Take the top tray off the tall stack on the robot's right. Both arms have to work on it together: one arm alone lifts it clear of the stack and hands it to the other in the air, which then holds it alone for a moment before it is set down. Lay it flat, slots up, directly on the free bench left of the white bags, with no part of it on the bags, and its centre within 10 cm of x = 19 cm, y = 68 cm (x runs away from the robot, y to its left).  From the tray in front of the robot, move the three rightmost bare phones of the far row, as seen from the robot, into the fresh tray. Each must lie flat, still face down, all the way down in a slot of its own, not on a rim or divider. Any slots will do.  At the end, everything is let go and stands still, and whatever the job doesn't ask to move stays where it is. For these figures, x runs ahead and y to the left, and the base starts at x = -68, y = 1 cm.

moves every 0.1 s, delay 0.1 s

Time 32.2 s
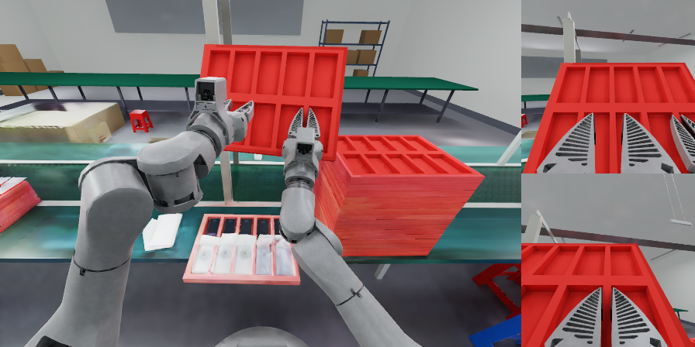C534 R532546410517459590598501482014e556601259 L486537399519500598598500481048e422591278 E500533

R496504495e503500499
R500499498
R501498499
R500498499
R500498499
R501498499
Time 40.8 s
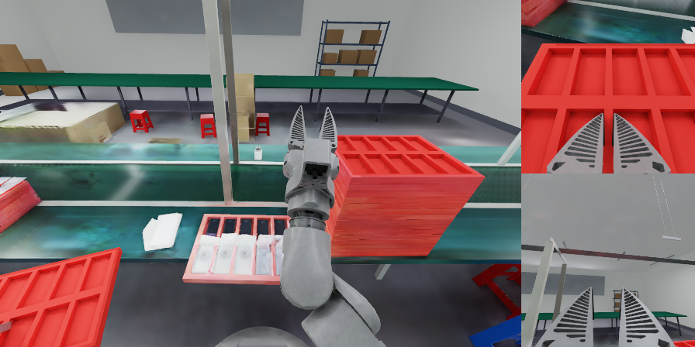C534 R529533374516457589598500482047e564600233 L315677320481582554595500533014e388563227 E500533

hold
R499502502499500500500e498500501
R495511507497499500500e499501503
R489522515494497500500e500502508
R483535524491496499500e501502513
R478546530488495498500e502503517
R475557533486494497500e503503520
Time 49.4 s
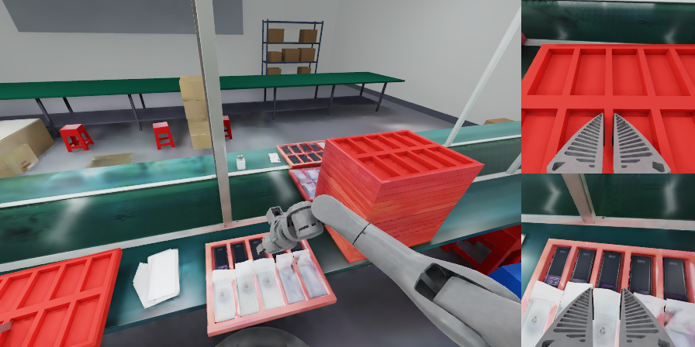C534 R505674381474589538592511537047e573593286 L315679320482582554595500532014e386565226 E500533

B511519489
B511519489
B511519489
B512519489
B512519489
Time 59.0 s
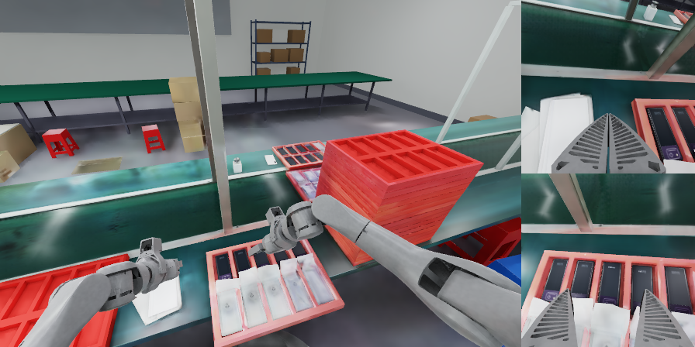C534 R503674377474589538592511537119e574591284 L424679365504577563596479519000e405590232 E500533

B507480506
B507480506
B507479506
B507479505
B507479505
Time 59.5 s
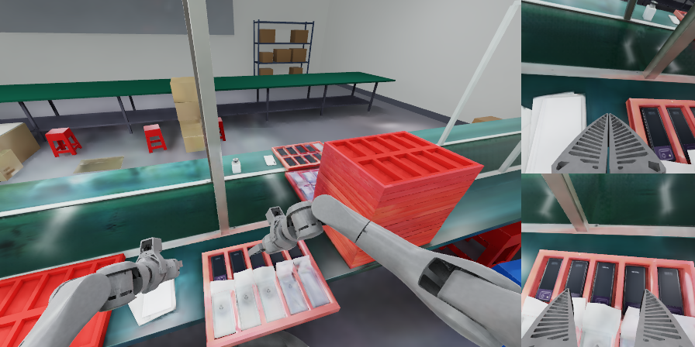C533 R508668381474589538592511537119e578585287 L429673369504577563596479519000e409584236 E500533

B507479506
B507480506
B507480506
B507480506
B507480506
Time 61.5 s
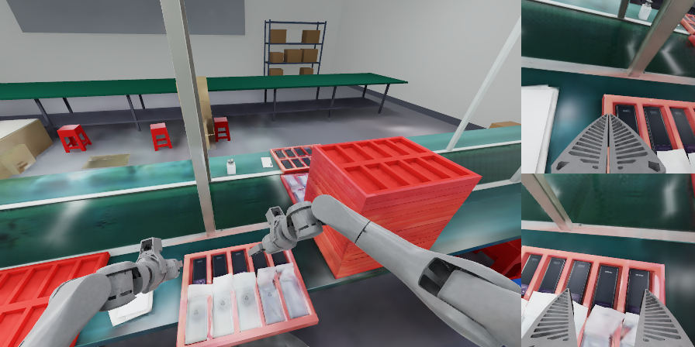C534 R510678375473589538592511539119e582595283 L431683362503577563596479521000e413594228 E500533

B506484504
B505489502
B504494501
hold
hold
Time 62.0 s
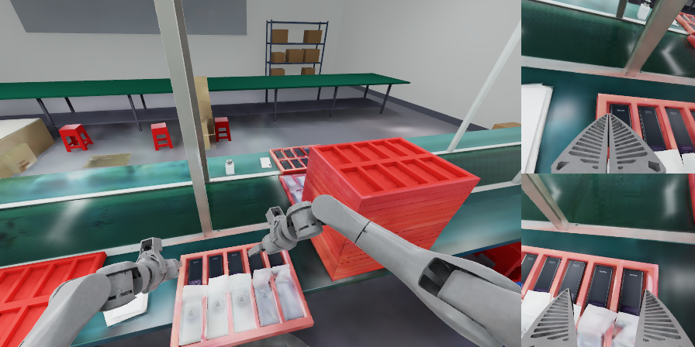C533 R507673379474589538592511538119e579591287 L428678367504577563596479520000e410590234 E500533

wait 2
L499512500e501501501
L497533498e503502503
L496539496500499500500e504503503
L496522497e502502501
L497505500
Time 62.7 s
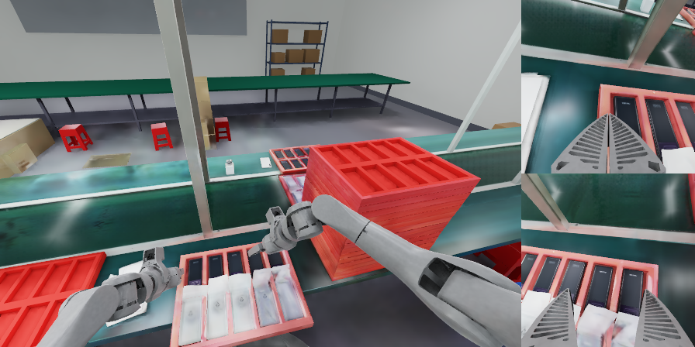C533 R507673379474589538592511538119e579591287 L428688366504577563596479520000e411590235 E500533

hold
hold
hold
hold
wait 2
L499504497
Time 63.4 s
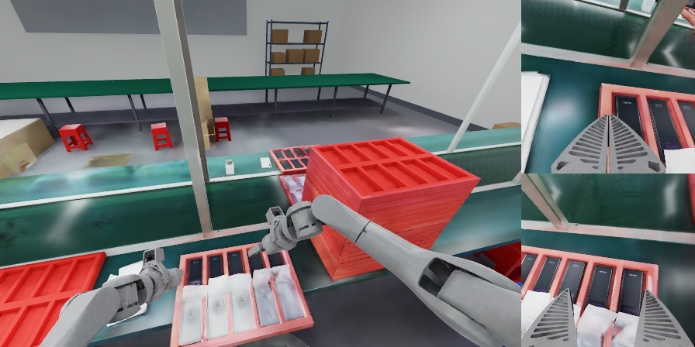C533 R507673379474589538592511538119e579591287 L428689366503577563596479521000e411590235 E500533

L499507494
L500509492
L501509492
L501507493
L501506494
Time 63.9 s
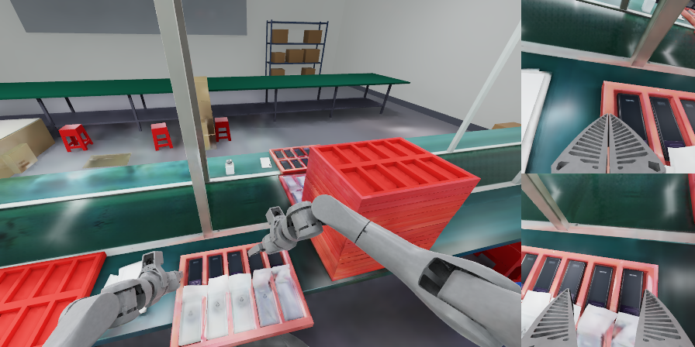C533 R507673379474589538592511538119e579591287 L427690365503576564596479521000e411590234 E500533

L501507493
L501508491
L500510490
L501511489
L501511489
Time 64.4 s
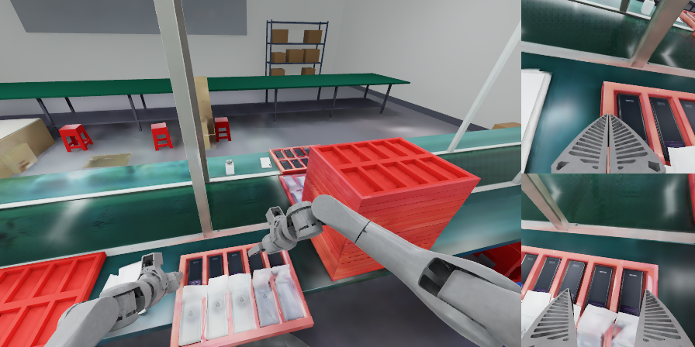C533 R507673379474589538592511538119e579591287 L427691365503575566595478520000e411590233 E500533

L501510490
L501510490
L501510490
L501510490
L501510490
L501510490
L501510490
L501510490
R501512501500500499500e497501500 L501510490
R503538503500500497500e491502500 L501510490
R506557504501500496500e486503499 L501510490
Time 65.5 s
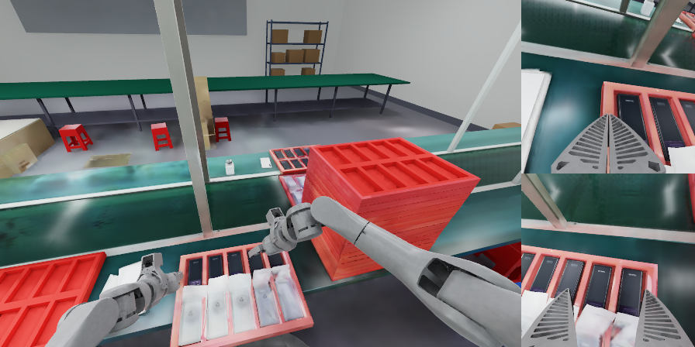C533 R508677380475589538592510538119e578591287 L427691365503575566595478520000e411590232 E500533

R506547504501499496500e488503499 L501510490
R503522503e493501501 L501510490
R499504503 L501510490
R499499502 L501510490
L501510490
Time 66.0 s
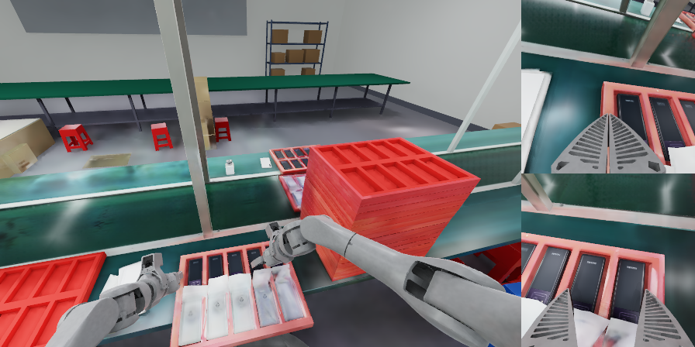C533 R510691381479590539592505539119e575592287 L427691365503575566595478520000e411590232 E500533

L501510490
L501510490
L501510490
L501510490
L501510490
R501502501 L501510490
R503503501 L501510490
R504503501 L501510490
R505502502 L501510490
R505503501 L501510490
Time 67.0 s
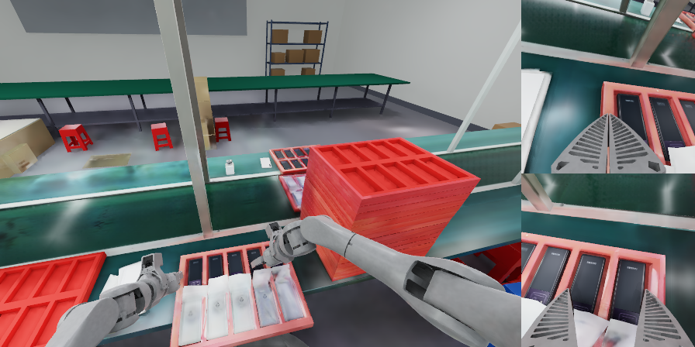C533 R510692381478590539592506539119e575591287 L427691365503575566595478520000e411590232 E500533

R504504501 L501510490
R502506500 L501510490
R501506500 L501510490
R499505500 L501510490
R498503499 L501510490
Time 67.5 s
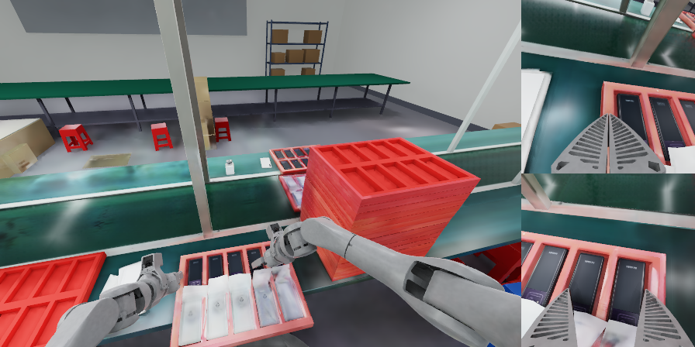C533 R510694381478590539592506539119e574592287 L427691365503575566595478520000e411590232 E500533

R495501499 L501510490
R494501498 L501510490
R496501498 L501510490
R500501499 L501510490
R504501500 L501510490
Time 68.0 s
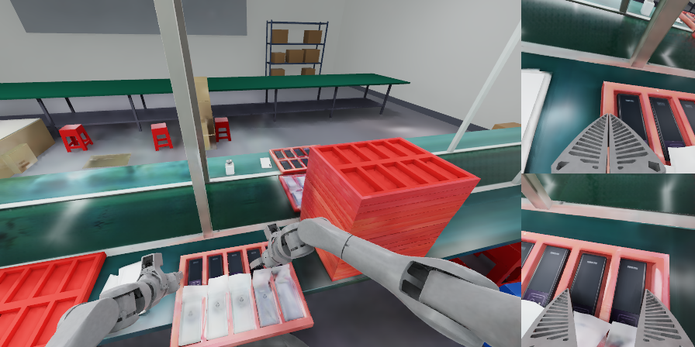C533 R509694381478590539592505539119e573592287 L427691365503575566595478520000e411590232 E500533

R508501501 L501510490
R507501501 L501510490
R503500501 L501510490
R502501501500500501500 L501510490
R502501500500500502500 L501510490
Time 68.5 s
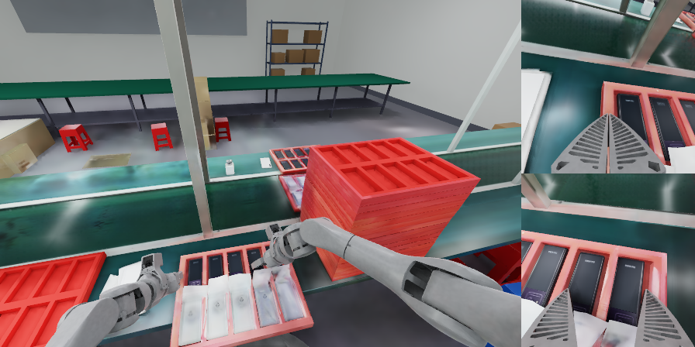C533 R510694381478590539592506539119e574592287 L427691365503575566595478520000e411590232 E500533

R499500500 L501510490
R496500499500501502500 L501510490
R494500498499501503500 L501510490
R493499497499500503500 L501510490
R495499498 L501510490
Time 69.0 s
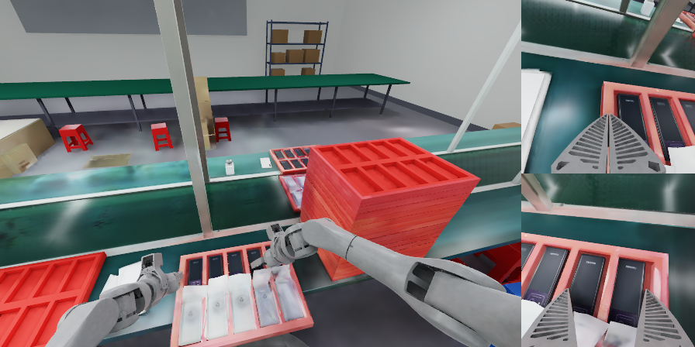C533 R509694381476589539592508539119e575592286 L427691365503575566595478520000e411590232 E500533

R497500499 L501510490
R500500499 L501510490
R502500500 L501510490
R503500500 L501510490
R501501500 L501510490
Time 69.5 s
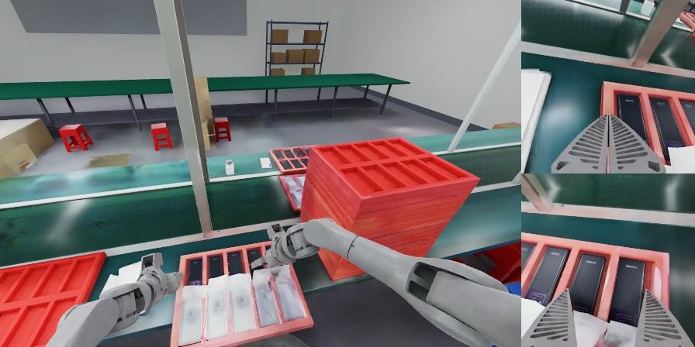C533 R510694381474589538591509539120e576592286 L427691365503575566595478520000e411590232 E500533

R499503500 L501510490
R499503500 L501510490
R499503499 L501510490
R499502499 L501510490
R499502500 L501510490
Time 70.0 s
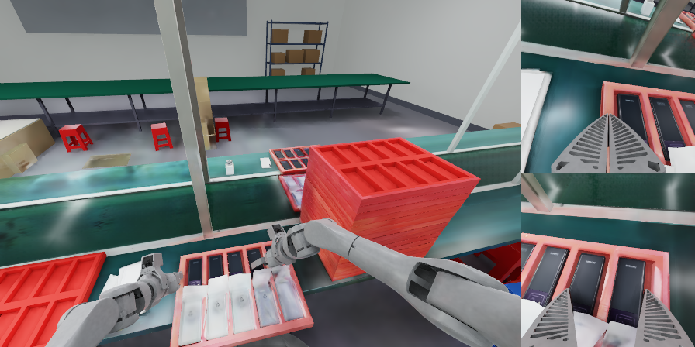C533 R510694381474589538591510539120e576592286 L427691365503575566595478520000e411590232 E500533

R500502500 L501510490
L501510490
L501510490
L501510490
L501510490
L501510490
L501510490
L501510490
R500501500 L501510490
R500502500 L501510490
L501510490
L501510490
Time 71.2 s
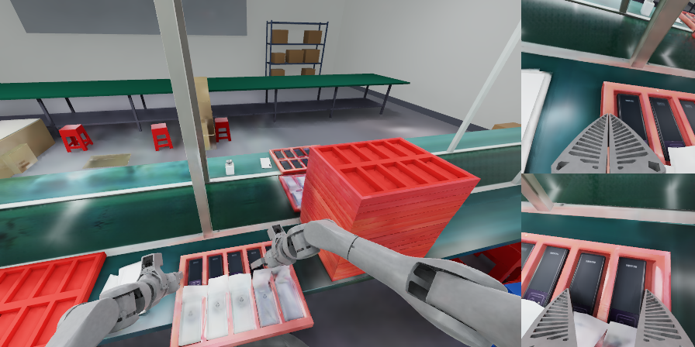C533 R509695381474589538591510539120e576592286 L427691365503575566595478520000e411590233 E500533

L501510490
L501510490
L501510490
L501510490
L501510490
L501510490
R498500499 L501510490
R495499499 L501510490
R493500498 L501510490
R492500497 L501510490
R491500497 L501510490
R489500496 L501510490
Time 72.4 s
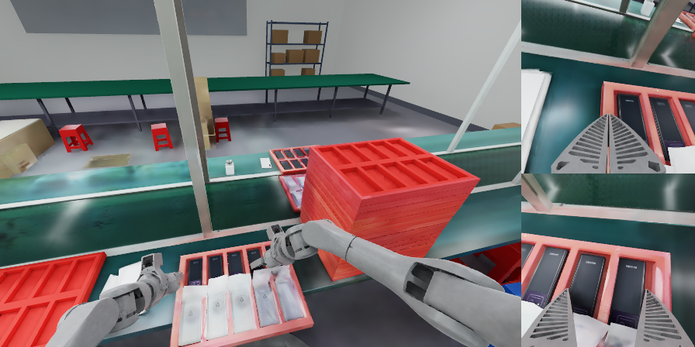C533 R509695382475589539592509539120e575592286 L427691365503575566595478520000e411590233 E500533

R490500496 L501510490
R491500496 L501510490
R491496496499500505500 L501510490
R491492496498500508500 L502510490
R491489496497499511500 L502510490
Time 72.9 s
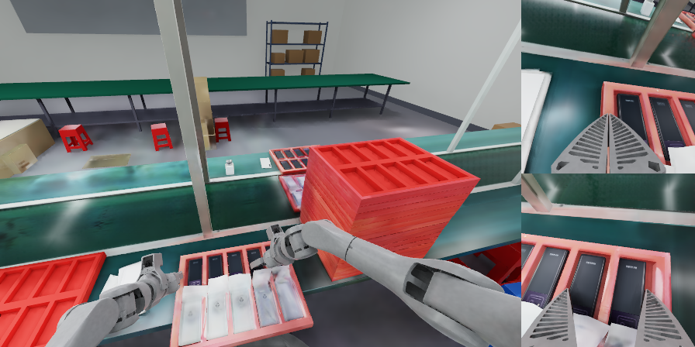C533 R509694382474588539592510538121e575592286 L427691365503575566595478520000e411590233 E500533

R492487496497499513500 L501510490
R492488496497500511500 L501510490
R491490496498500507500 L502510490
R490492495499500504500 L502510490
R489493494499500503500 L501510490
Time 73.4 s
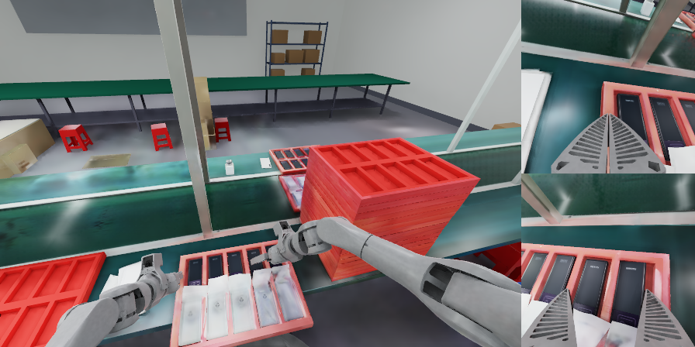C533 R509690382463585537590522538121e581591286 L427691365503575566595478520000e411590233 E500533

R489493494499499503500 L501510490
R488493494499499503500 L502510490
R488493494498499503500 L502510490
R488493493498500502500 L501510490
R487492493 L501510490
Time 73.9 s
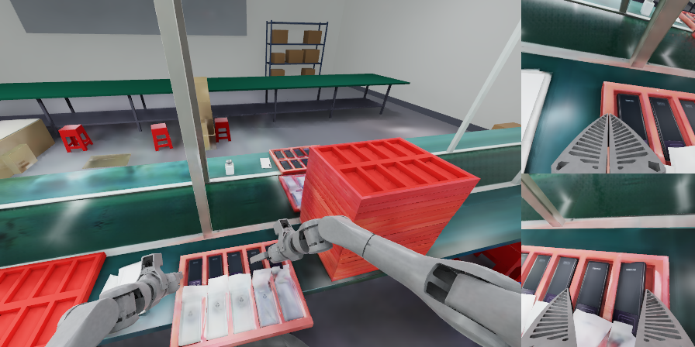C533 R508688382463585537590523538121e582591285 L427691365503575566595478520000e411590233 E500533

R487493493 L502510490
R487494493499499503500 L502510490
R487493493499499503500 L501510490
R487493492498499503500 L501510490
R486494492498499503500 L502510490
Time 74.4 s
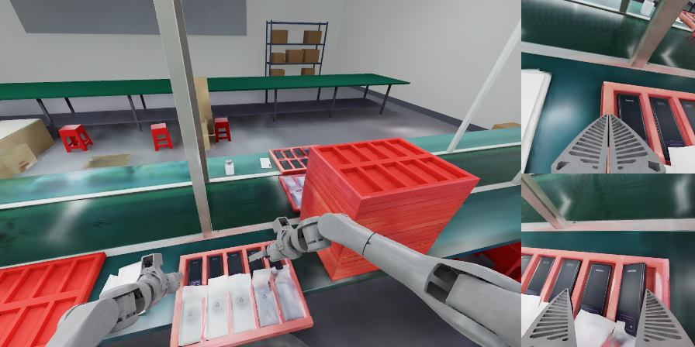C533 R507685382463585537590523538121e582591285 L427691365503575566595478520000e411590233 E500533

R486494492498499502500 L502510490
R486494492 L502510490
R486494492498499503500 L502510490
R486494492499499503500 L502510490
R486494492 L502510490
